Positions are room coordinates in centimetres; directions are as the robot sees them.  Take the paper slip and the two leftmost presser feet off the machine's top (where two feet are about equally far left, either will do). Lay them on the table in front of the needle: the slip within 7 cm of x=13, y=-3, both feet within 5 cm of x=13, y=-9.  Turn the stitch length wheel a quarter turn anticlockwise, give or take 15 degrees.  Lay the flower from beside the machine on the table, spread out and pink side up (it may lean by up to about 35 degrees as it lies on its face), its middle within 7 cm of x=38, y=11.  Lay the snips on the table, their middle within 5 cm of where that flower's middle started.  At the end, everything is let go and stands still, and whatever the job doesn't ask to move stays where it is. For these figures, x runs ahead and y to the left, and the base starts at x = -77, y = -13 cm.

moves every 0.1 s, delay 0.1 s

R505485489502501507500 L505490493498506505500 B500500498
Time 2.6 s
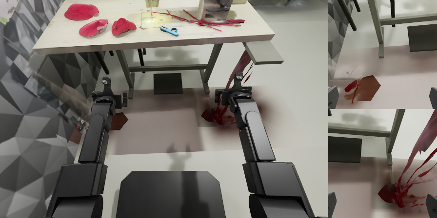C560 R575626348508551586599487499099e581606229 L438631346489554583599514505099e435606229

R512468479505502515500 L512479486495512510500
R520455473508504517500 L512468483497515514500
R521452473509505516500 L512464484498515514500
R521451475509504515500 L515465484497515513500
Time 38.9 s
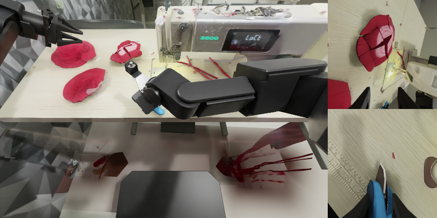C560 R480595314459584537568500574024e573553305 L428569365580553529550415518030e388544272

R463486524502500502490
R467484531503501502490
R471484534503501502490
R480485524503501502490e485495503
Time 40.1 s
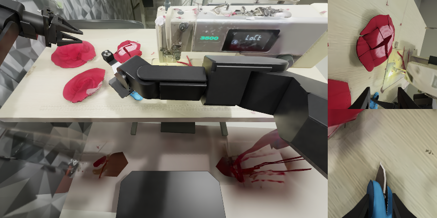C560 R463598330460583538567499574024e558553306 L428570365580553529550415518030e388544272

R493497502
R494498501
R495498501
R495500501
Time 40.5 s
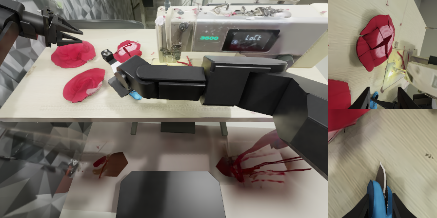C560 R463598331459582539567499574024e557553306 L428570365580553529550415518030e388544272

R495500501499500501523
R496499501499501501523
R496499500499500501518
R500500500500500500500
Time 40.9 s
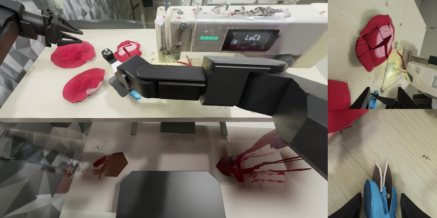C560 R463598332458582539568499573044e557554306 L428570365580553529550415518030e388544272

R500500500 B500500500
hold
R498500498
hold
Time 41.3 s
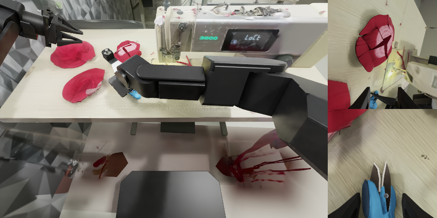C560 R463598332458582539568499573045e558552307 L428570365580553529550415518030e388544272

hold
R504479497499500499500
R510458495498501499500
R520445491497502498500
R532441493497505498500
R540446492496507497500
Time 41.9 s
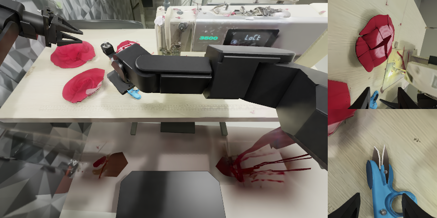C560 R471587327468589534573500568045e561545309 L428570365580553529550415518030e388544272

R540450488495506497500
R537449488496505497478
R539448491496506497478e526443506
R540449494497506498488e529440502
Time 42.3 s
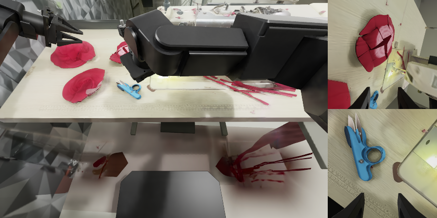C560 R488574321480595523581503558022e570531311 L428570365580553529550415518030e388544272

R543447499500506497500
R543453497498507498500
R541453500498508500500
R542450504499508500500
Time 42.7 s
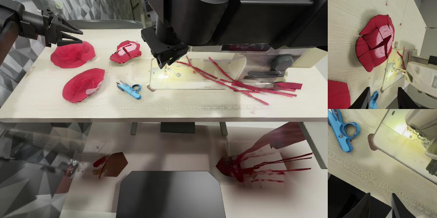C560 R504561320488598518587502549023e581515310 L428570365580553529550415518030e388544272

R543448507501508500500
R543451508500509500500
R543453509499509500500
R538461515500509500500
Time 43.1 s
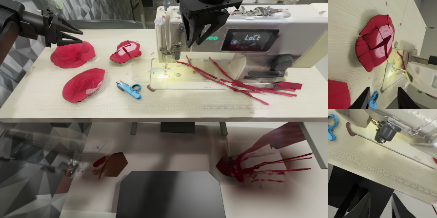C560 R521546321492599512592503538023e595498304 L428570365580553529550415518030e388544272

R534470521501509500500
R531477520499508499500
R530481524499509499500
R528481530500509500500
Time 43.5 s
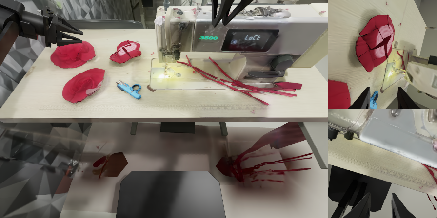C560 R535538329496600508596501527023e603487296 L428570365580553529550415518030e388544272

R527485531499509500500
R527487532499509500500e502481489
R526486533499509500500
R525486533501509499500
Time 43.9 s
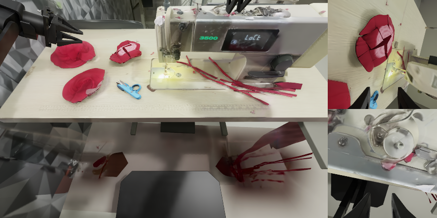C560 R543538338498600502598501519023e605483293 L428570365580553529550415518030e388544272

R516488523502506500500
R512488518502504500500
R510486516502503500500e492480494
R509487517501504501500e490478494
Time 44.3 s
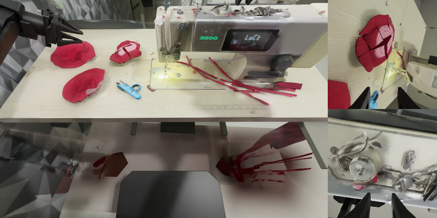C560 R550538346499600500599501512023e604481293 L428570365580553529550415518030e388544272

R510485516503503499500
R502488512
R499489509502500500500
R498489508e488483496
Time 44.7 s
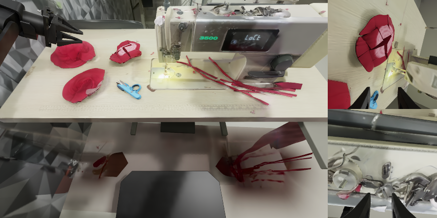C560 R555537351499600499600501506023e602477292 L428570365580553529550415518030e388544272

R499490508502500500500e487481496
R501486509503501498500
R499486509503501500500
R498489505
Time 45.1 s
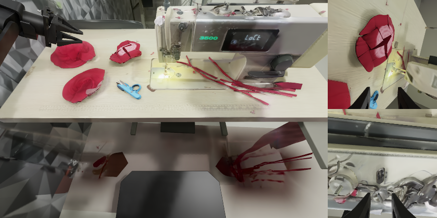C560 R557537353500600498600500504023e600474291 L428570365580553529550415518030e388544272

R495490503503499500500
R493490501502498500500
R493490501502498500500
R494490502503498500500
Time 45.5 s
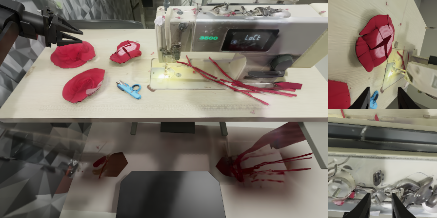C560 R558537354500600497600500504023e599474292 L428570365580553529550415518030e388544272

R494490501503498500500
R495490501
R495493500
R497498500
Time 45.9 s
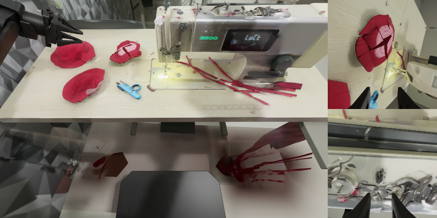C560 R557535354500600499600500505023e599473291 L428570365580553529550415518030e388544272

hold
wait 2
R500508500500502501500
R500516501500503501500
R501521499499503500500
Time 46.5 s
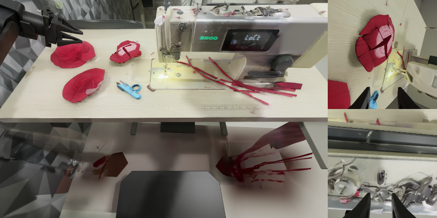C560 R556535356500600502600500503023e598474292 L428570365580553529550415518030e388544272

R501524496498502500500
R501520496
R501516496498501501500
R501513497498502501500
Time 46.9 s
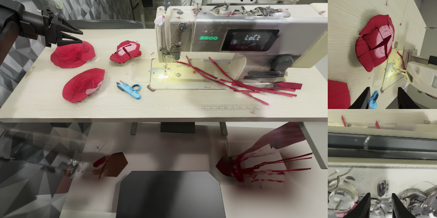C560 R556540356501600502600499501023e598476293 L428570365580553529550415518030e388544272

R501513496497501501500
R501513496
R501514496
R501514496
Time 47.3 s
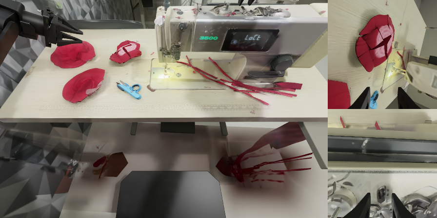C560 R556543356501600502600499500023e598477294 L428570365580553529550415518030e388544272

R500511496
R501508496
R501506496
R501506496
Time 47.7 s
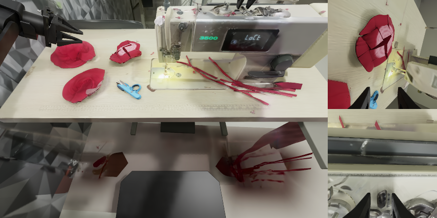C560 R556544356501600502600499500023e599478294 L428570365580553529550415518030e388544272

R500506496
R501506496
R501505497
R501505498
R501504498
R501504498
R501504498
R501504499
R501504499
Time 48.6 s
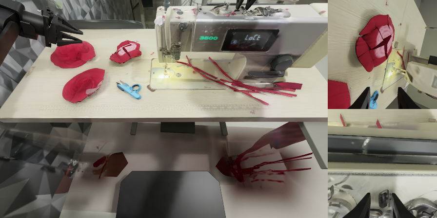C560 R555544355500600501600500500023e599478294 L428570365580553529550415518030e388544272

R501503499
R501503499
R501503499
R501503499
R501503499
R501503499
R501503499
R501503499
R501503499499500500483
R501503499499500500483
R499503499500499500491
R499503499
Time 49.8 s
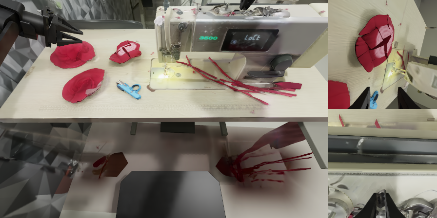C559 R553545357499600501600501500009e597479296 L424571366579553530550415519030e385545273

R498502499
R498502499
R496496501
R494489504
R496480505
R498471507
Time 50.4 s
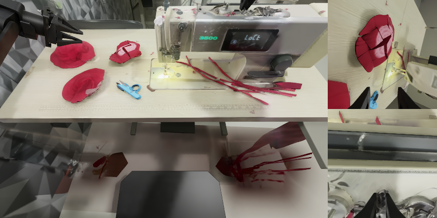C559 R553545356499600498600501501009e596479296 L424571366579553530550415519030e385545273

R494469495503497499500
R489467483505494500500
R487474478504493500500
R487484474503491500500
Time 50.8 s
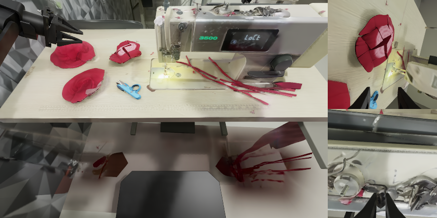C559 R548539350500600497600500508009e597475293 L424571366579553530550415519030e385545273

R490487471503491500500
R488488467503490501500
R490487480504493501500
R491488480504493501500
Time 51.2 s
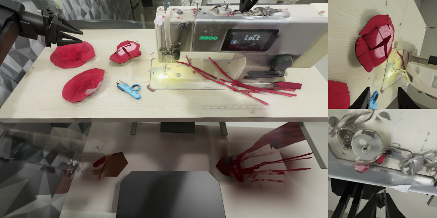C559 R545540339500600496598500518009e599473291 L424571366579553530550415519030e385545273

R490488475504493501500
R487487467504490501500
R490487481504493500500
R489490481503493500500
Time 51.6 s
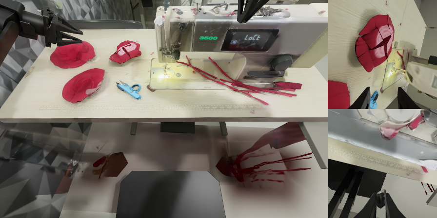C559 R541540327500600497595501530009e602473288 L424571366579553530550415519030e385545273

R486492477504492501500
R482493469504488501500e503501499
R488492481503492500500e502502499
R485501488504491501500
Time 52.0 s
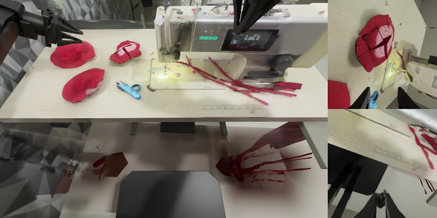C559 R536540318500600497592501538009e602473288 L424571366579553530550415519030e385545273

R481510489504490501500
R475514482503487500500
R472518489503486499500
R471521496503486500500e477517524
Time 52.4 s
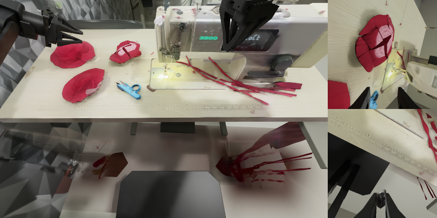C559 R529547310499600497586502552009e599478293 L424571366579553530550415519030e385545273

R473524502503489500500e478521524
R482513501501493501500
R481511505503492500500
R479515510504492500500
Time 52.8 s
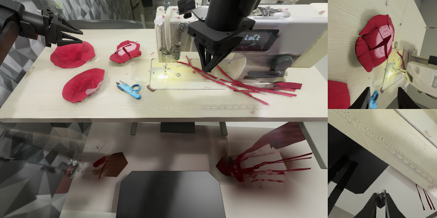C559 R523556309499600497579503561009e593485300 L424571366579553530550415519030e385545273

R474525508503491500500
R482516509503495500500
R485515511503495500500
R482519515504493500500
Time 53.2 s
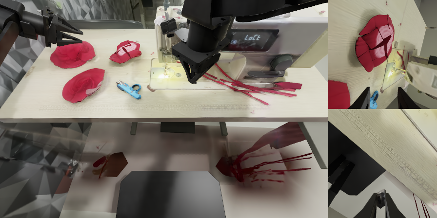C559 R516565309499600498571503571009e586491306 L424571366579553530550415519030e385545273

R479528513502492499500
R486518511502495499500
R490517513503499500500
R489522516505500501500
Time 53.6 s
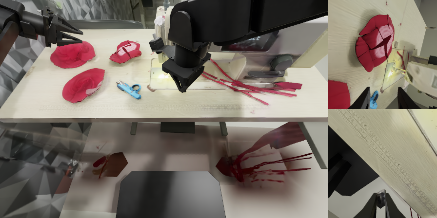C560 R514574308499600496565503576009e583495307 L428570365580553529550415518030e388544272

R488532513503499499500
R491520510
R494515514504501500500e492513504
R496515516505501501500e496514503
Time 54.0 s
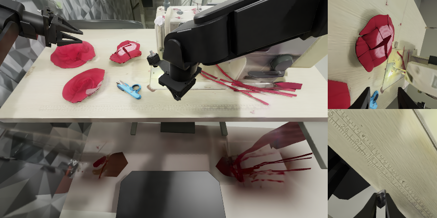C560 R511585309499600498563502577009e579503310 L428570365580553529550415518030e388544272

R497520512
R498516513503501499500
R496509516504501499500
R495506515504500500500
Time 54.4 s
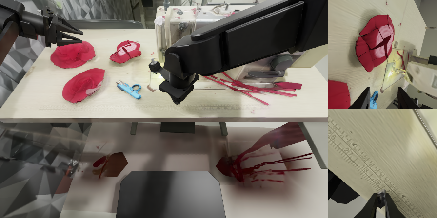C560 R512593309500600496564503576009e579508311 L428570365580553529550415518030e388544272

R495504513504500500500
R497503513504501500500
R496502513504500500500
R496503512504500500500
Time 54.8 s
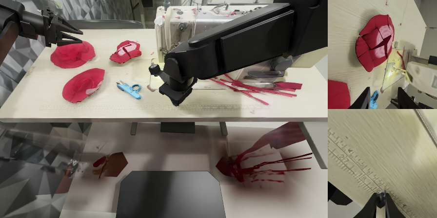C560 R512596310499600496564503576009e578511311 L428570365580553529550415518030e388544272

R496503513504501500500
R496501512504500500500
R496500513504500500500
R496498513504500500514
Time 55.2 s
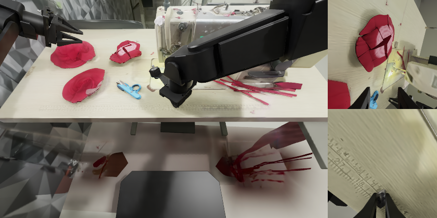C560 R512598310499600496564504576009e578512311 L428570365580553529550415518030e388544272

R496497512504500499514
R496496513504500499511
R495495513504500500500e497499500
R496495514504500500500e498499500
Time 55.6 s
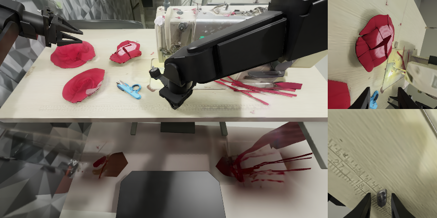C560 R512599310500600497564503577022e578513311 L428570365580553529550415518030e388544272

R496496512504501501500
R497496511504501500500
R497496507
R497497503
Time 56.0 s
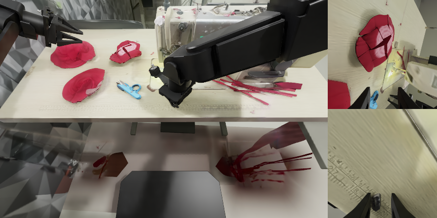C560 R511599312500600499565501576022e577513311 L428570365580553529550415518030e388544272

R499497502
R500497502
R500498502
R500498501
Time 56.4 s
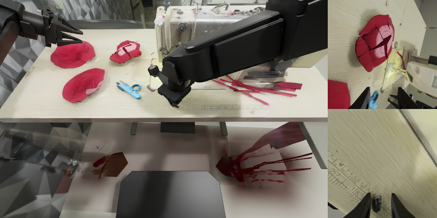C560 R510598312500600500564501576022e577513312 L428570365580553529550415518030e388544272

hold
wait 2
R503479500499499500500
R506457500500498500500
R512444501501494502500
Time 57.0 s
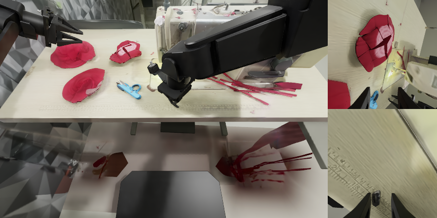C560 R510591313501600500563499578022e579508310 L428570365580553529550415518030e388544272

R522448497500491501500
R530454498498492500500
R527453499499491501500e537469478
R526452505500492501500
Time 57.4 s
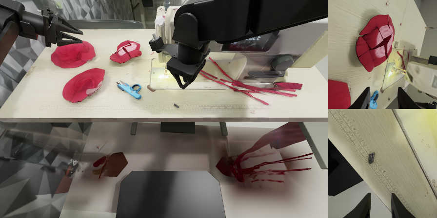C560 R517573313500600500552500585022e588494305 L428570365580553529550415518030e388544272

R526452507499492501500
R524452510500493501500
R524452516500494501500e522468473
R526454521500494502500e518470473
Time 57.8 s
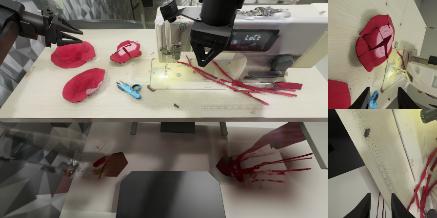C560 R527551315499600499535502594022e600482295 L428570365580553529550415518030e388544272

R530456528501494500500
R529470530499496501500
R524481533499497502500
R521484530499497502500e500489493
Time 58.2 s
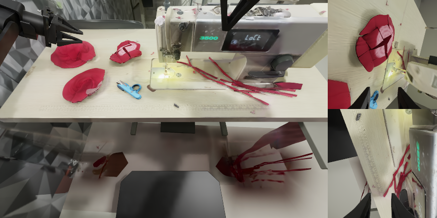C560 R536538323501600501523499597022e604475289 L428570365580553529550415518030e388544272

R521490533499498502500e496489495
R525494536500498499500
R520498534499498501500
R514504523e491496503
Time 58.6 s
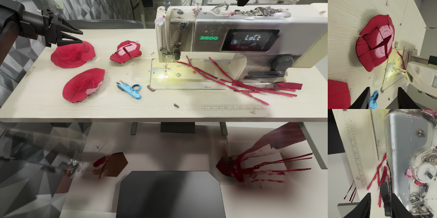C560 R544532336499600501513499599022e603472288 L428570365580553529550415518030e388544272

R509506518498500501500e486492503
R509503516499498498500
R507499517500499500500
R507502515
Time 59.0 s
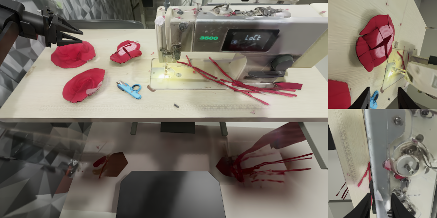C560 R548532343499600501510499599022e600471289 L428570365580553529550415518030e388544272

R506504511499500500500e488494503
R504507509e486493503
R505504507498500499500
R503499508499499501500
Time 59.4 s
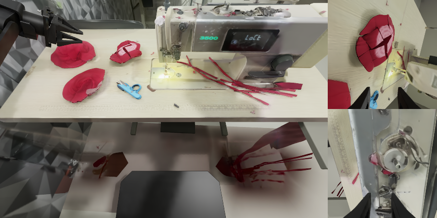C560 R550534346500600500509500600022e597471290 L428570365580553529550415518030e388544272

R504501508
R502503507
R500504504
R498506501
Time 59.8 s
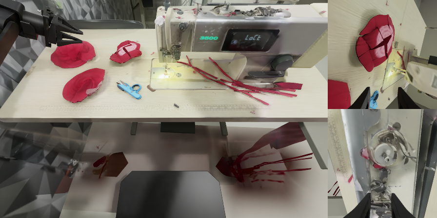C560 R551532349500600501508499600022e597470291 L428570365580553529550415518030e388544272

R498506499
R498506499
R498506499
R498506499
R499505500
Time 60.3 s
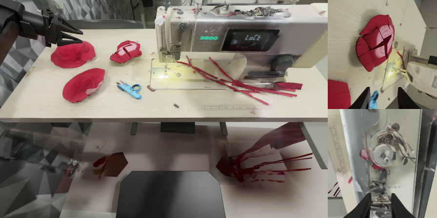C560 R551532349499600501508499600022e596471291 L428570365580553529550415518030e388544272

R500503500
hold
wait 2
R501510500500498500500
R501517501
